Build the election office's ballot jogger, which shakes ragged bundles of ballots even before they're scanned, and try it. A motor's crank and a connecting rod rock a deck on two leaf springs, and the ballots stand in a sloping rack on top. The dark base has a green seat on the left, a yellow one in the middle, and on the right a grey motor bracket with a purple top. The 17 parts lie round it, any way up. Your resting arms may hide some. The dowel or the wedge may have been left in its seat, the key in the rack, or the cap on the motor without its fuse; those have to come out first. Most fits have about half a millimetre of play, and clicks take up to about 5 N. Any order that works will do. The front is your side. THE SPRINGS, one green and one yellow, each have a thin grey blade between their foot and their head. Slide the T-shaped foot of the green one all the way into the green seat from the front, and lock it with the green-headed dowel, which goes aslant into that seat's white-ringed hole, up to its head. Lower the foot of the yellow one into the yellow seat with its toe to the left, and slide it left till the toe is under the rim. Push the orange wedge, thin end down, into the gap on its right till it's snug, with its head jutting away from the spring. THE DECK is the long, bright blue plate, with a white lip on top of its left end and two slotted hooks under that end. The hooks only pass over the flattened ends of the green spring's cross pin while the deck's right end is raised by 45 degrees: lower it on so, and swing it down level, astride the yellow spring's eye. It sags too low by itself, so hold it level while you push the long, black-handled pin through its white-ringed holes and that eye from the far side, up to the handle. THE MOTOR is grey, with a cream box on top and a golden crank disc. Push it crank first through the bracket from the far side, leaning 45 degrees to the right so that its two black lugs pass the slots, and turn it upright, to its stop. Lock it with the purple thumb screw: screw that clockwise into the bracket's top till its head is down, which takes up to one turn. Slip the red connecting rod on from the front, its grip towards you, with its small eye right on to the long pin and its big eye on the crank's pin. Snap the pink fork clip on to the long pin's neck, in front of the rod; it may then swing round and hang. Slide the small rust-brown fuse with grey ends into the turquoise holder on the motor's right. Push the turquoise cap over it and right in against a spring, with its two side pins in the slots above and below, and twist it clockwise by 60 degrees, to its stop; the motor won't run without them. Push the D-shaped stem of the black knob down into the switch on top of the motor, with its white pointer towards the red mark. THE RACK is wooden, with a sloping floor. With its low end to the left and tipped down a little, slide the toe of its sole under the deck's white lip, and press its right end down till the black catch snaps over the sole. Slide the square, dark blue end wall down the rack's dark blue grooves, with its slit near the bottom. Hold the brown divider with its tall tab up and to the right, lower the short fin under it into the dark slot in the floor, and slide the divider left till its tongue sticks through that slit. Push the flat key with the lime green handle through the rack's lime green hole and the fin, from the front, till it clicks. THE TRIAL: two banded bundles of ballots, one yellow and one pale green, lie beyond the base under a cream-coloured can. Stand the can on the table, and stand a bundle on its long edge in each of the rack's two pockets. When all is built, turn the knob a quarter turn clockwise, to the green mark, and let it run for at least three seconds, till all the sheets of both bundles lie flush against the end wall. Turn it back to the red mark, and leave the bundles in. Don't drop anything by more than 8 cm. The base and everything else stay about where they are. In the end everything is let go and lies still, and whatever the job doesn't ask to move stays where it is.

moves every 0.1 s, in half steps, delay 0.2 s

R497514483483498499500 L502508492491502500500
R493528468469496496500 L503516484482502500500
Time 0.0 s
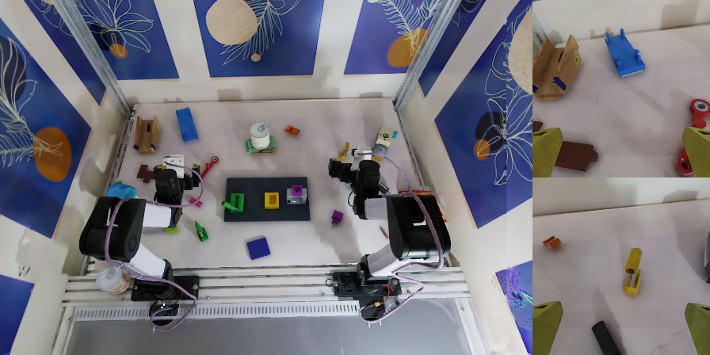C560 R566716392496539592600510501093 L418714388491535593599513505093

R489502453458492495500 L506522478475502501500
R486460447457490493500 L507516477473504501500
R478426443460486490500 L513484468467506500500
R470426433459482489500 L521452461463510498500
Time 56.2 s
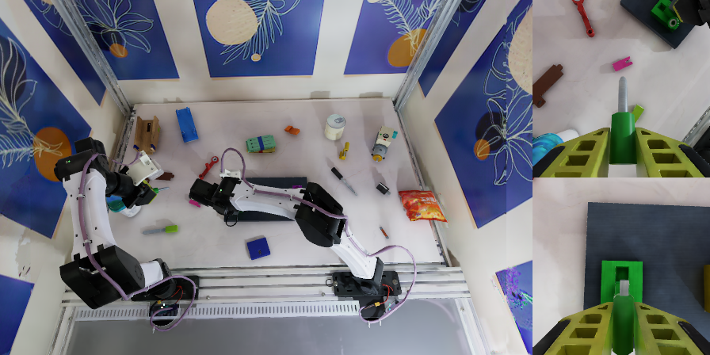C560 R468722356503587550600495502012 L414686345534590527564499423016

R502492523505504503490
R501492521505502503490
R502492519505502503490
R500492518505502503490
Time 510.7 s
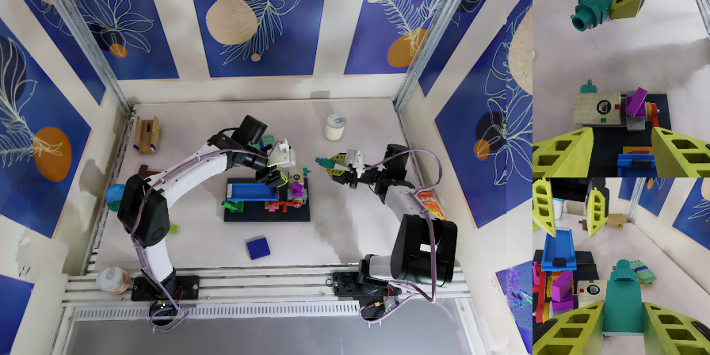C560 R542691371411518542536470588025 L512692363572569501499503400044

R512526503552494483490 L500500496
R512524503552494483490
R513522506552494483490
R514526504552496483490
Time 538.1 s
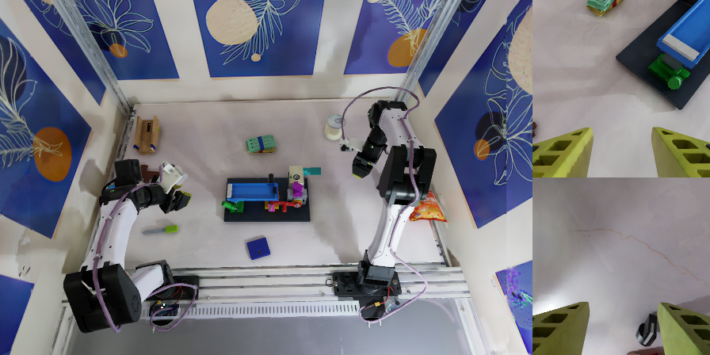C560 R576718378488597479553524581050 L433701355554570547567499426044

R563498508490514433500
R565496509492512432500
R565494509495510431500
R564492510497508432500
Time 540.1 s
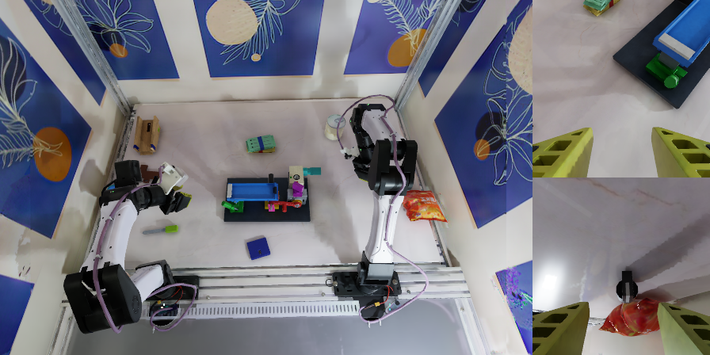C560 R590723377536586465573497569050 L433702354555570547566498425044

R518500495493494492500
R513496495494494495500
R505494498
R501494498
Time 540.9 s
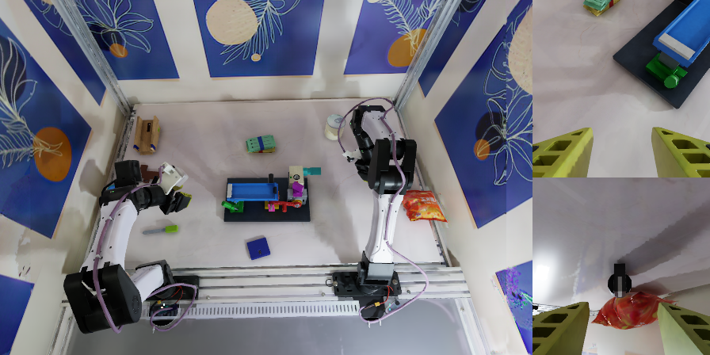C560 R594724376543582462570497571050 L433702354555570547566498425044

R498500504
R498500504
R498500504
R498500504
R498500504
R498504504503502504500
R498508504502502505500
R502518501503502508500
R505526498502504510500
R509534495503504508500
R510538494504504506500
R505536498506502505500
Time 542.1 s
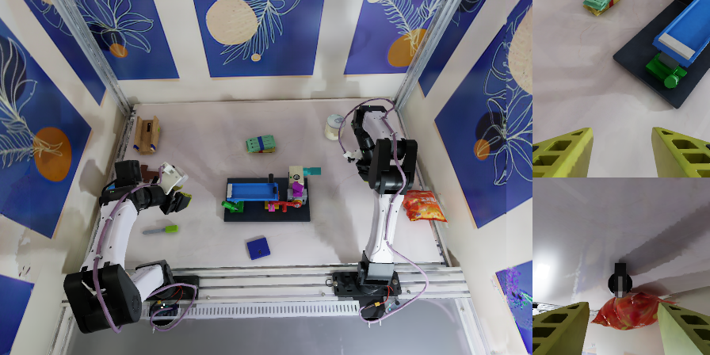C560 R595724375541582461570499571051 L433702354555570547566498425044

R504530502509502504500
R505526504509502504500
R505522504509502504500
R504520502509502504500
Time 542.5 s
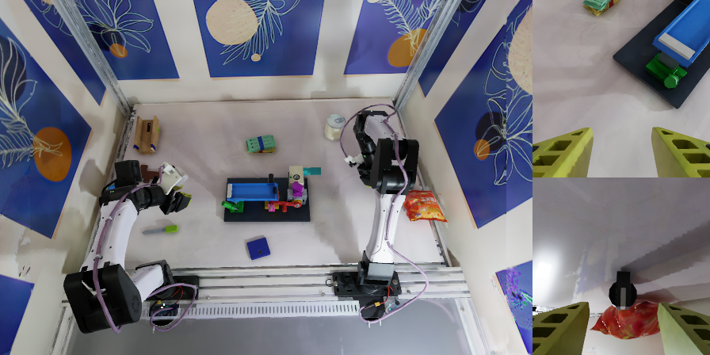C560 R596728373540582459570501571051 L433702354555570547566498425044

R503518499507504503500
R502514501507504503500
R501510503508504502500
R500510504508502502500
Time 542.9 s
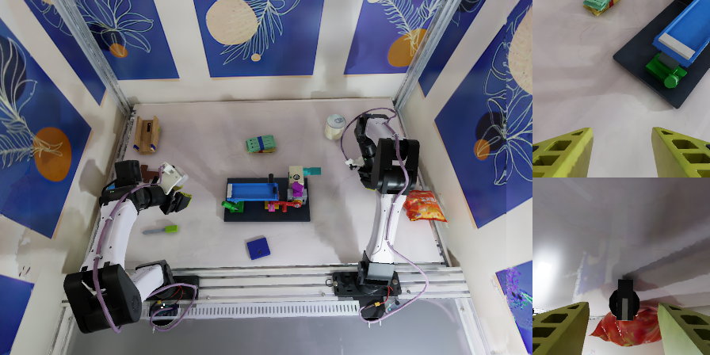C560 R597731372540582458570502571051 L433702354555570547566498425044

R498508504508502502500
R499506506510502502500
R499506506510502502500
R498504508510502502500
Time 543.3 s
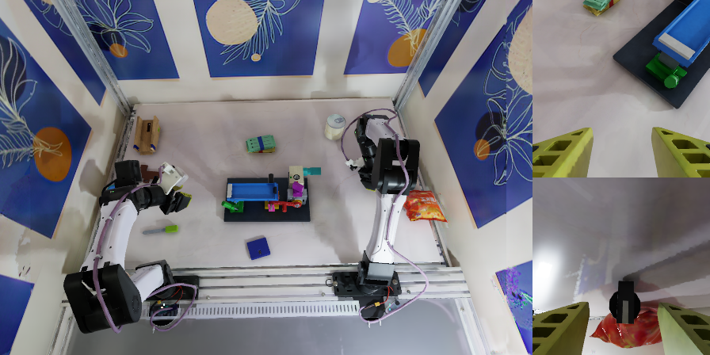C560 R597731371540581458571502571051 L433702354555570547566498425044

R498504508510502502500
R498500508508502502500
R499496506508502502500
R499492506506502501500
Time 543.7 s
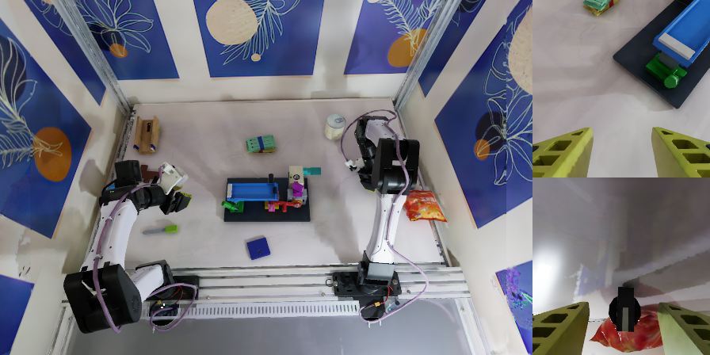C560 R597733371539582458571502571051 L433702354555570547566498425044

R498492504
R499490502
R499490502
R500494500
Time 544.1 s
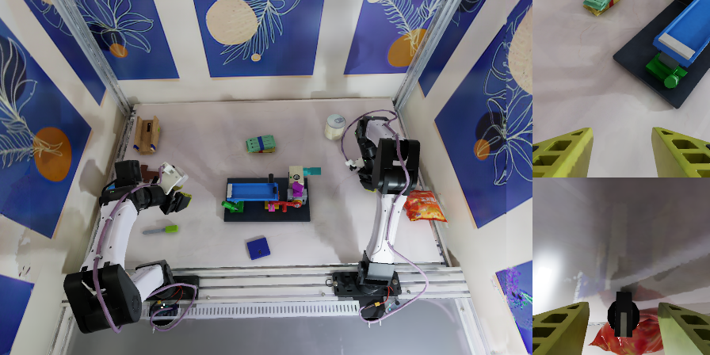C560 R597733372538583460571501570051 L433702354555570547566498425044

hold
hold
hold
R501502498498500499460
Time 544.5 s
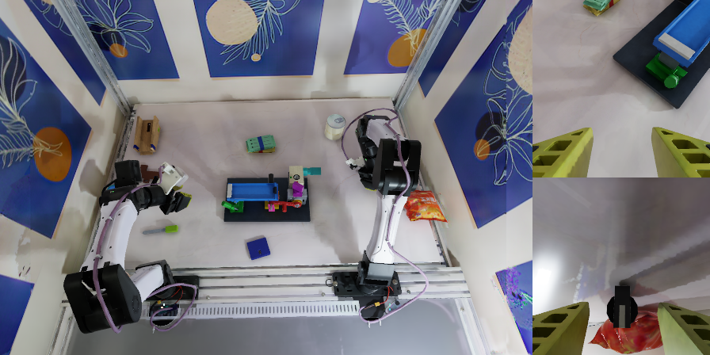C560 R597732372538584461571500570051 L433702354555570547566498425044

R501502498498500499460
R501500498500500500468
R501500498498500499488
R501500498500500500489
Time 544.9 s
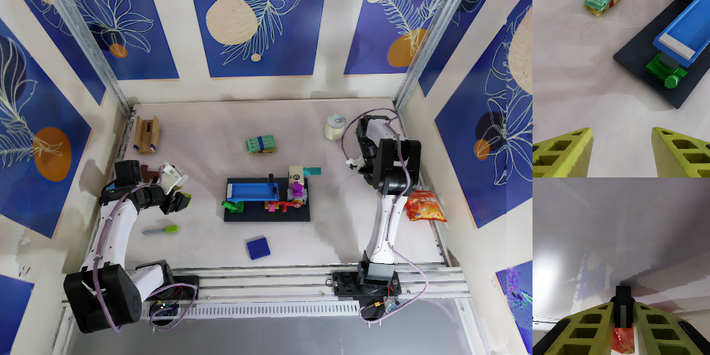C560 R597732372538584461571500570012 L433701355555570547566498425044

R501502498500500500489
R501500498
hold
hold
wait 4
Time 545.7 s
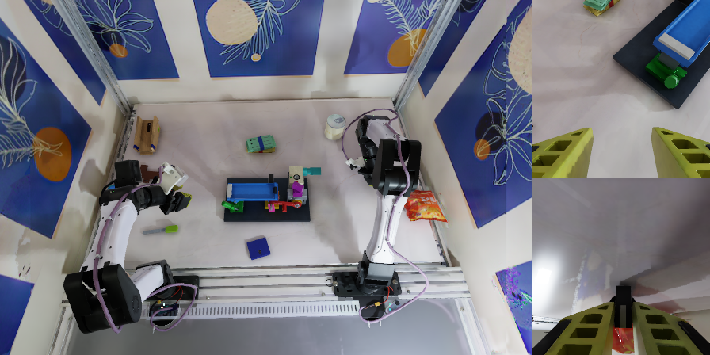C560 R597732372538583461571500570011 L433701355555570547566498425044

R499492497498500499490
R498482495
R497462492
R495440491
R494422493
R495410497501500498490
R490414506512502494490
R485420508520504490490
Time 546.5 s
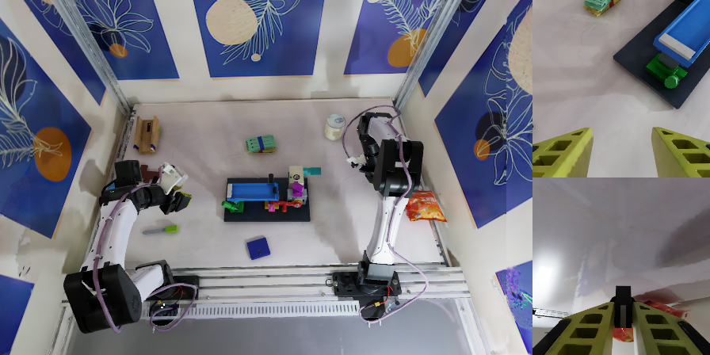C560 R597726372538584461571500570011 L433701355555570547566498425044

R479436508523506489490
R469452510524506487490
R465466508525504485490
R465478508525506485490
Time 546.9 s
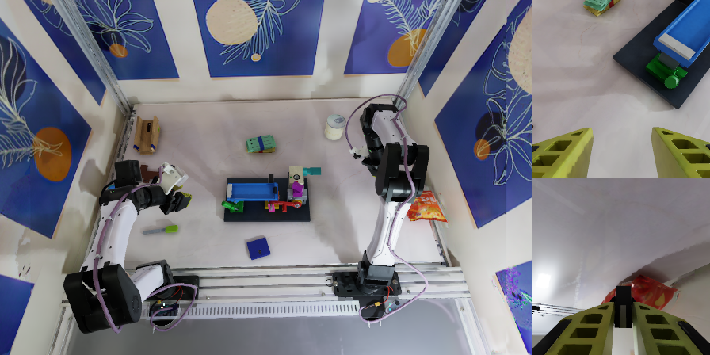C560 R596716373540587470573490568011 L433701355555570547566498425044

R456476512536508484490
R444470520549508481490
R433466519557508483490
R429462524562510485490
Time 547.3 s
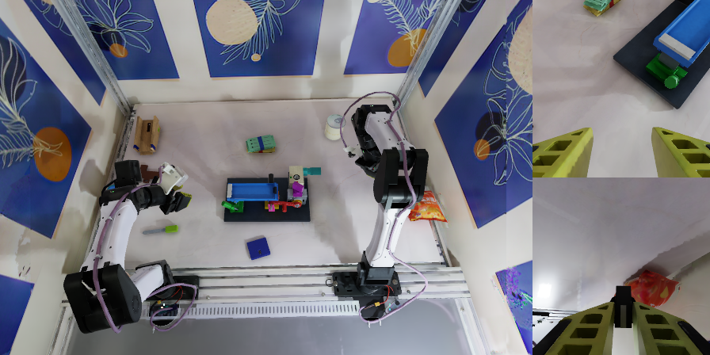C560 R589713372543588478574480565011 L433701355555570547566498425044

R432464527564512491490
R433466528565514493490
R432468527565516498490
R428466530568516501490
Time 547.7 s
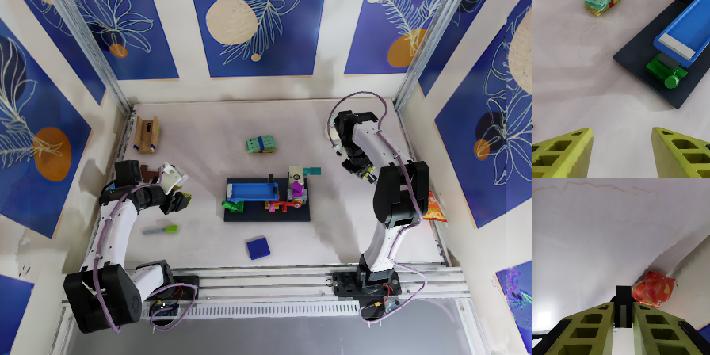C560 R578708371547588499573462557011 L433701355555570547566498425044

R427464532568516506490
R427462532568516510490
R426458534568516515490
R425458533567516518490
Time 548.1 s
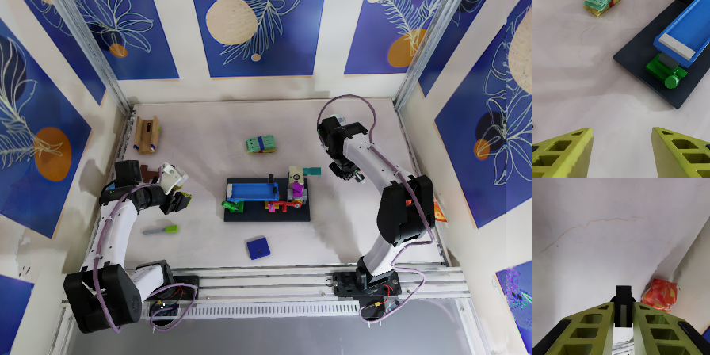C560 R566704370546587519576451543011 L433701355555570547566498425044

R422456534567516523490
R420456533565516526490
R420454533565516531490
R420452533563514535490
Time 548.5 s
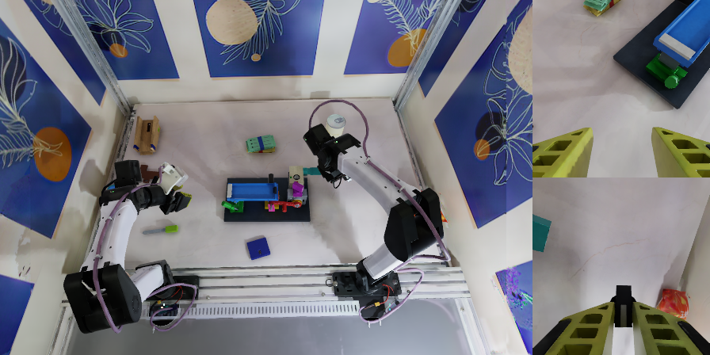C560 R555700370540583539581449528011 L433701355555570547566498425044

R418448532562514538490
R416446533560514542490
R414444532558514545490
R413444529556514549490
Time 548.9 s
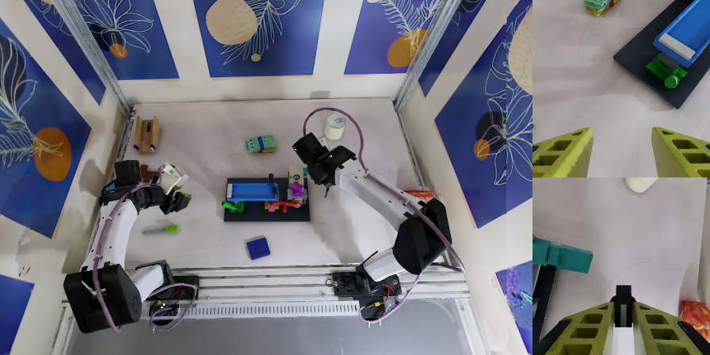C560 R545696370530578555588456515011 L433701355554570547566498425044

R413442529555512553490
R411440529554512554490
R412440527550510557490
R412440527549510559490
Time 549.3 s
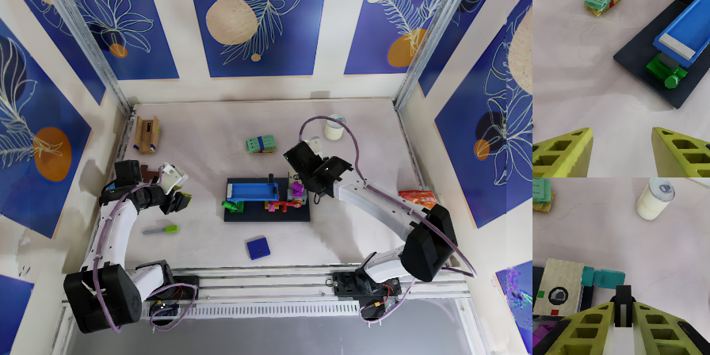C560 R534693370517571568596471506011 L433701355554570547566498425044

R424460524542508551490
R435478525537506544490
R454494522529506532490
R466496519525506523490
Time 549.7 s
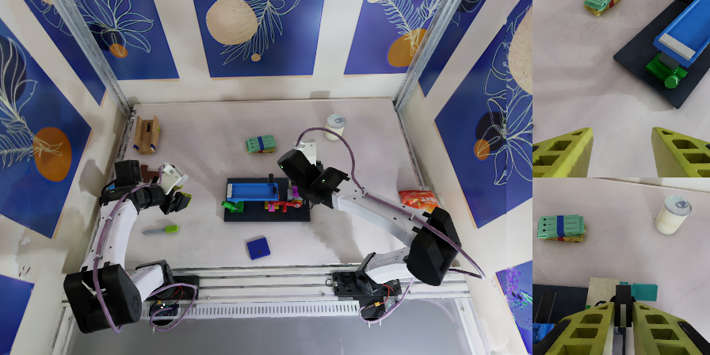C560 R524692370505563577599489502011 L433701355554570547566498425044

R471488519520504518490
R473484520519504516490
R475484519517504515490
R476488517516504512490
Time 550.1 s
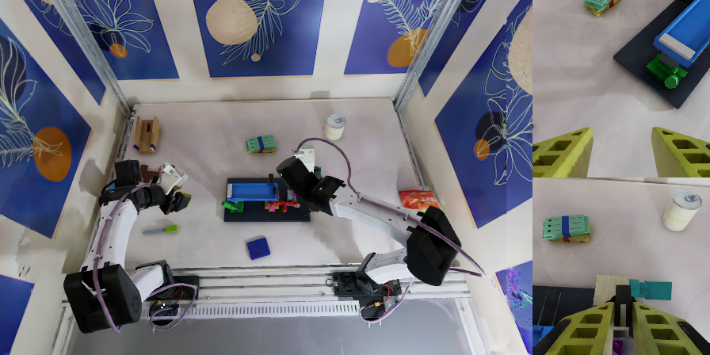C560 R523697370503561579600493501011 L433701355554570547566498425044

R479490517515504511490
R479488517515504511490
R480490515513504510490
R480492515514504509490
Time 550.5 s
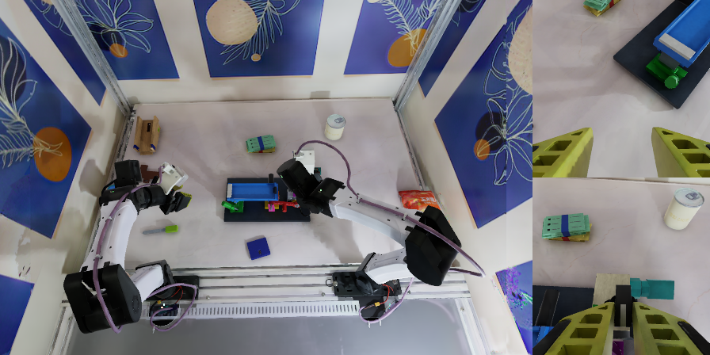C560 R523699370503561579600494501011 L433701355554570547566498425044

R479488517514504509490
R477484516513504510490
R476480517515504511490
R476480517515504511490
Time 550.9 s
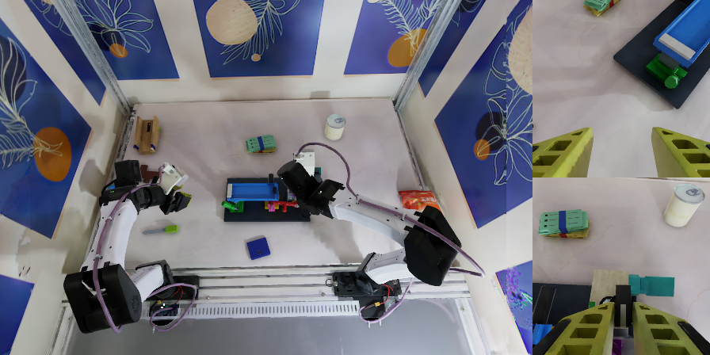C560 R523700370503561579600493501011 L433701355554570547566498425044

R476480517515504511490
R476480517514504509490
R479484517512504508490
R484486515510502507490
R488486512508502506490
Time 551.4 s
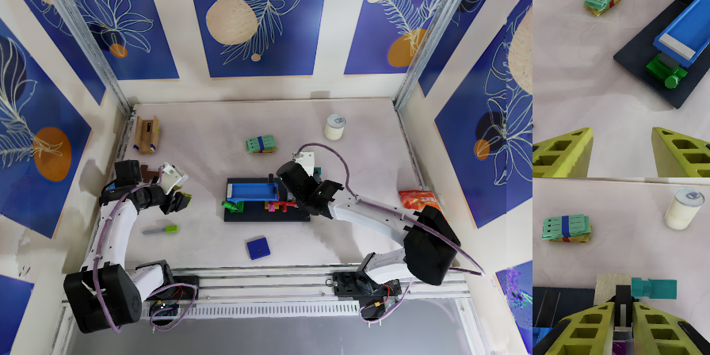C560 R522699370503559581600495500011 L433701355554570547566498425044

R491486509506500505490
R494492504
R497496501
hold
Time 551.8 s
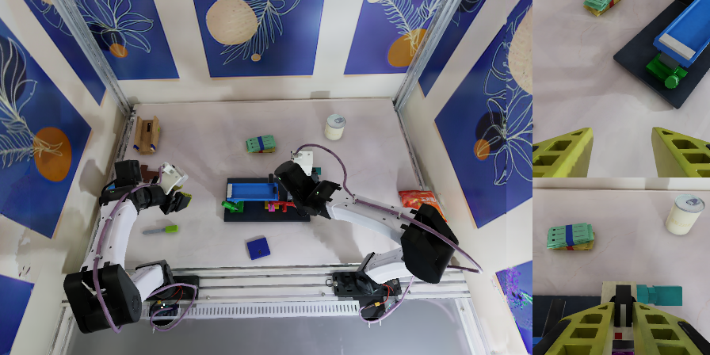C560 R521698372502556583600497499011 L433701355554570547566498425044

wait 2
R500504496493500497490
R501510494489500495490
R503512493487500494490
R501512494486500496490
R500510496486500496490
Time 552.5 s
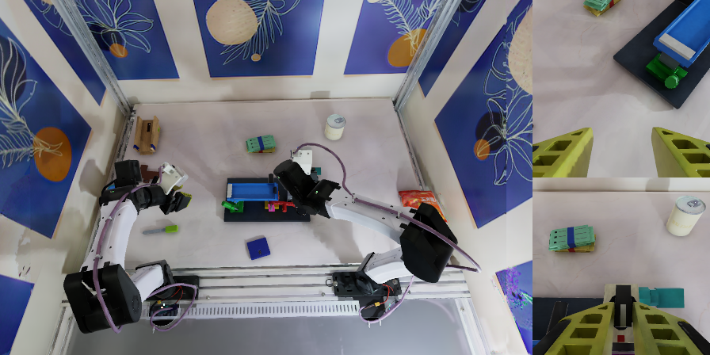C560 R520698372502556583600498499011 L433701355554570547566498425044

R498510495488500497490
R501510494488500497490
R504512491488500497490
R504512491490498498490
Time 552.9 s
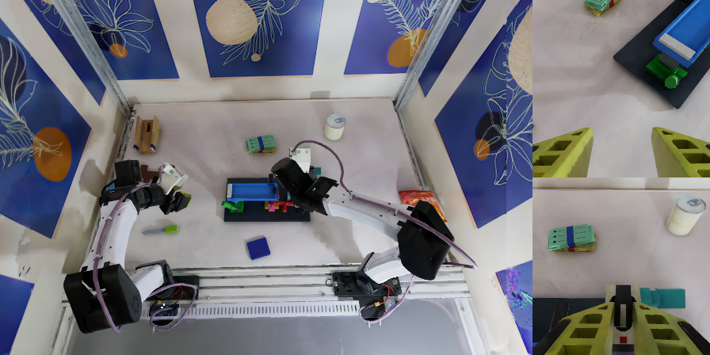C560 R519697373504557582600497498011 L433701355554570547566498425044

R504512491490498498490
R504512491490498498490
R503510493492498498490
R502506496
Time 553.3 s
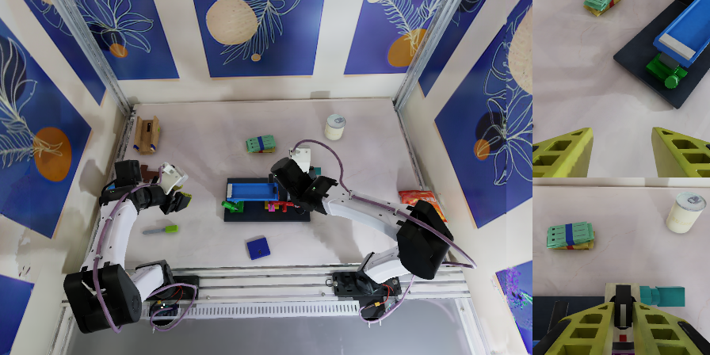C560 R519698372504559581600496498011 L433701355554570547566498425044

hold
hold
hold
hold
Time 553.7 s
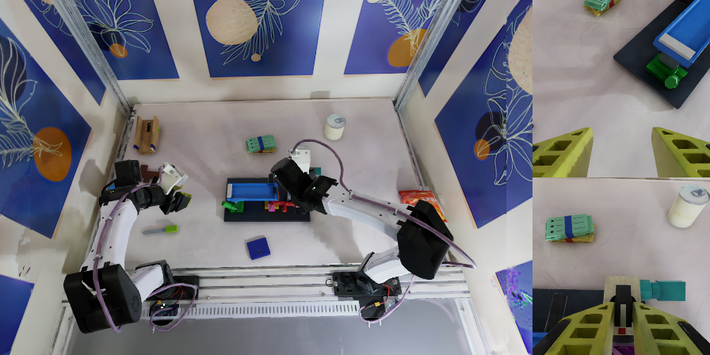C560 R519699371503561579600496499011 L433701355554570547566498425044

hold
R501498503
R503498504
R503502504
R502504505
R504506506502502501490
R505508504
R503508504
R503510504
R503510504
R503512504
R503514504
R503514504
R503516504
R503518504
R504520502
R504522502
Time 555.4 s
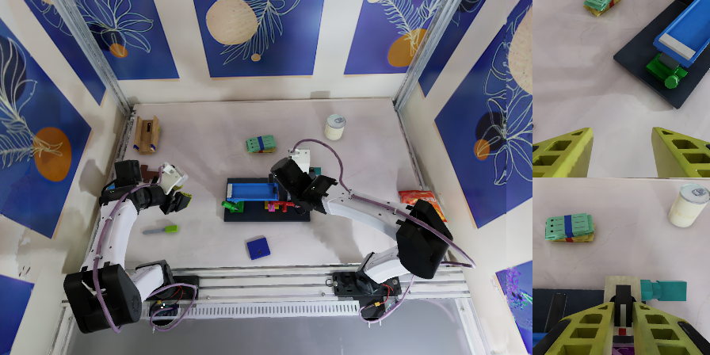C560 R519699372503562579600496499011 L433701355554570547566498425044

R506522501
R506522501
R506520501
R506520501
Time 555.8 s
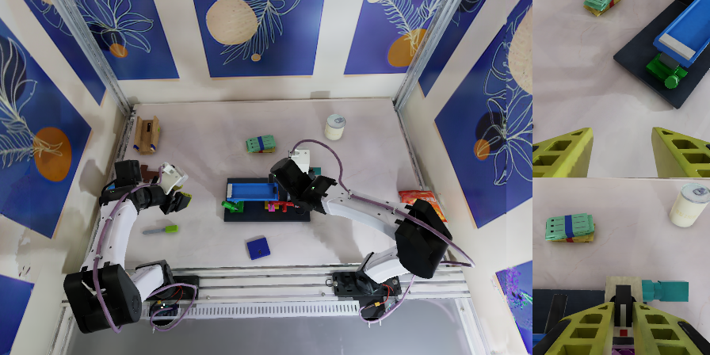C560 R519700372503561579600496499011 L433701355554570547566498425044

R506518501
R507518499
R506514501
R504506502
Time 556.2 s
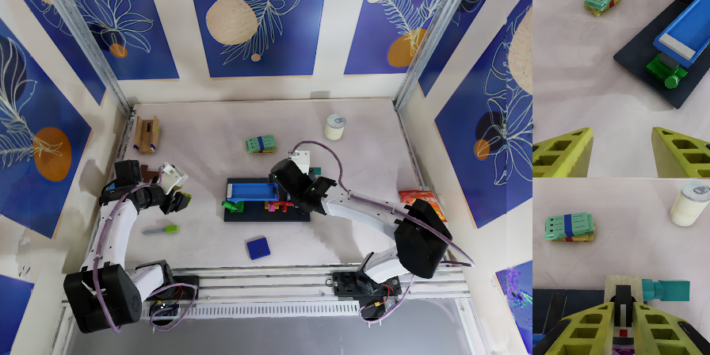C560 R519701372503561579600496499011 L433701355554570547566498425044

hold
hold
hold
hold
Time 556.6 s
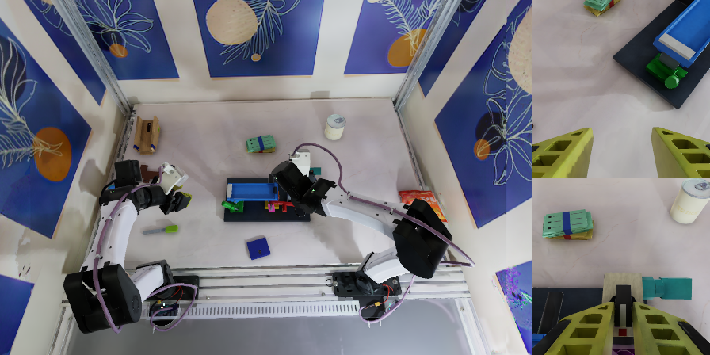C560 R520703371503561579600496499011 L433701355554570547566498425044

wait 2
R501500503
hold
R499504502
R497508501
R499514497499500497490
R500518496497498496490
R502518490495498496490
R504524486492498494490
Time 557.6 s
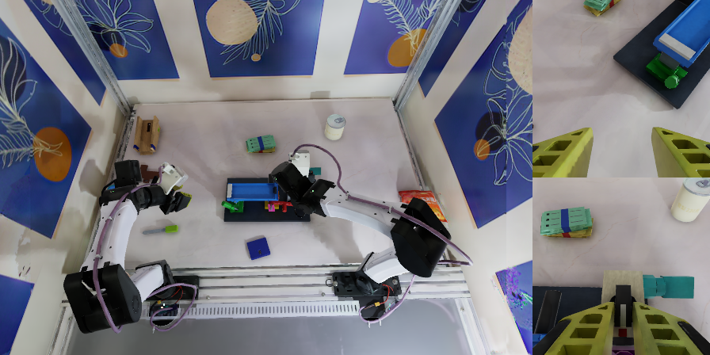C560 R520704371503562579600496499011 L433701355554570547566498425044

R505528485490496493490
R508532484489496490490
R508532484489496490490
R508532484489496490490
R506526487492498494490
R504520491494498495490
R503514495497500496490
R499506497501500498490
R499504497
R498502499
R498502499
R498504499
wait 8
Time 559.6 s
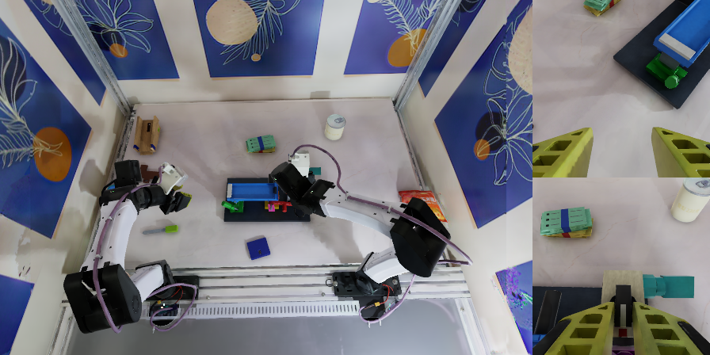C560 R520704371504561579600496499011 L433701355554570547566498425044

R503502499500500500520
R504502500498500499520
R504502495498500499517
R504494491496500498500
R506486478
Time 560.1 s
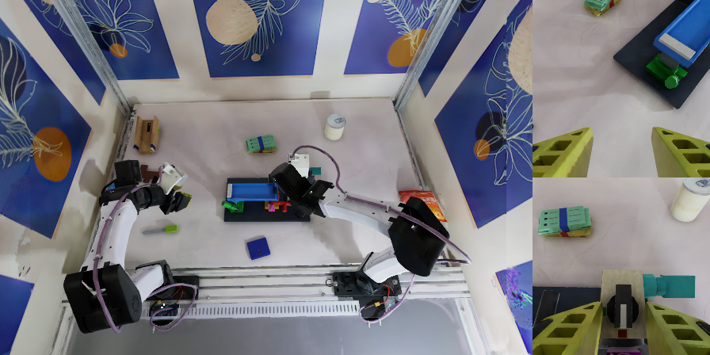C560 R520705372504561579600495498030 L433701355554570547566498425044

R509482467495502496500
R510470451
R507456439
R502444445499498502500
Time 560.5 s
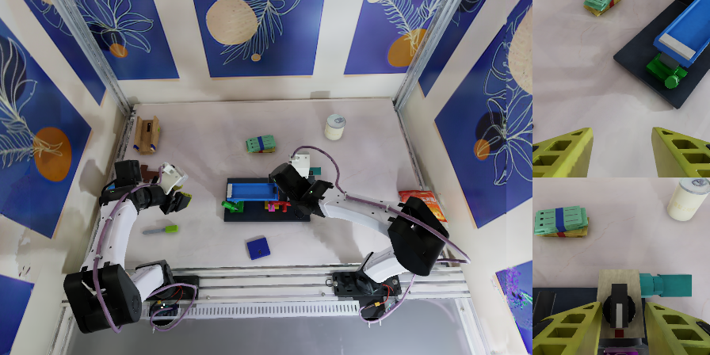C560 R520705371506561579600494497030 L433701355554570547566498425044

R496440456499496506500
R499448473501498507500
R500456482
R501462485
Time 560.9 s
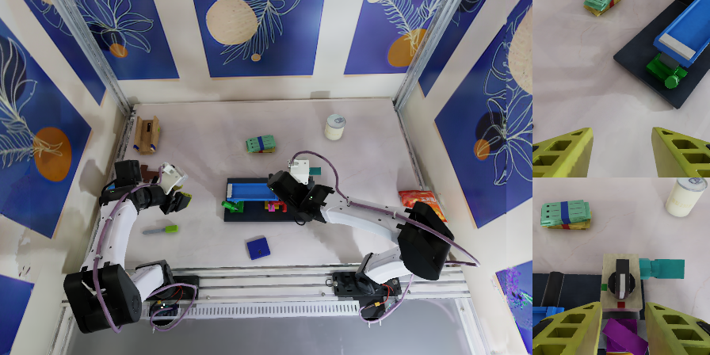C560 R520703365506562579600493498031 L433701355554570547566498425044

R500464487
R500464487
R499462488
R499468488
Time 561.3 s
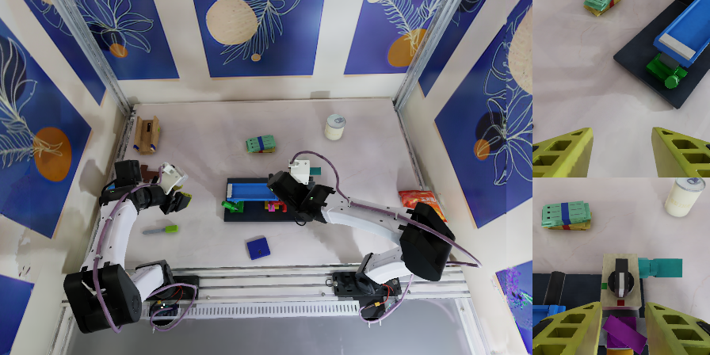C560 R520702364506562579600493497031 L433701355554570547566498425044

R502482492
R503500493
R504508495
R501506498
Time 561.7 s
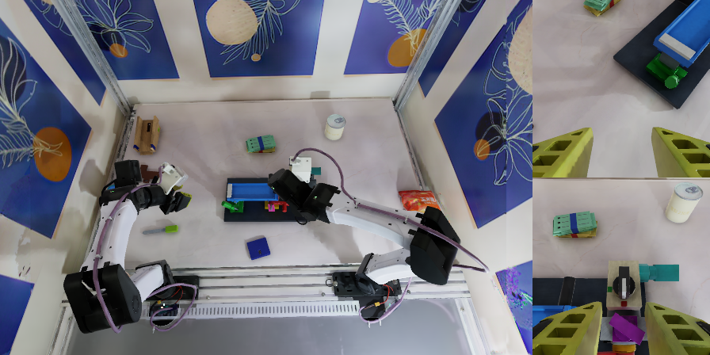C560 R519697363504560580600497498031 L433701355554570547566498425044

R498504499
hold
hold
hold
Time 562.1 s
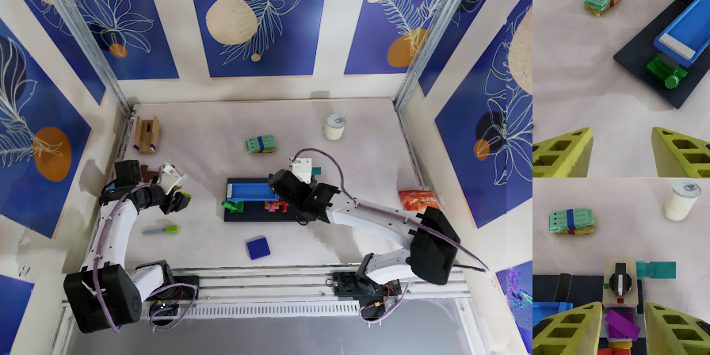C560 R520697363505561579600495498031 L433701355554570547566498425044

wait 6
R505508494490492493500 L488502516501494503540
R512514488482484487500 L475502534503488504540
R518512486478482485500 L457502557503480504529
R522504486479480483500 L443500573503474504509
R525494490482484487500 L441498578505474504505
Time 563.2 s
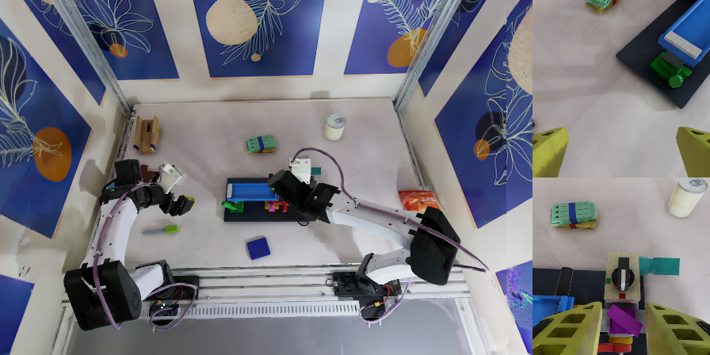C560 R519699362503565576600494502031 L431703356553570547568498427086

R522490491484484488500 L438498579505472504500
R522490491484484488500 L437500581503472504500
R523494489484482488500 L435500582503470504500
R520494492487486490500 L450498563503478504500
